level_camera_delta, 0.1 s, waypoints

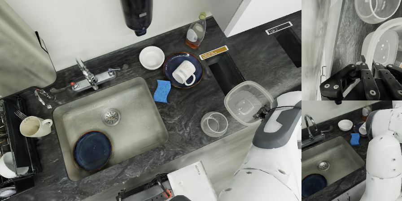R 451 720 138, -11 94 31, -57 -32 76, 10. Camera 884, 0 96 28, 100 0 0

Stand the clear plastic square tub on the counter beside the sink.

R521556507501516512491
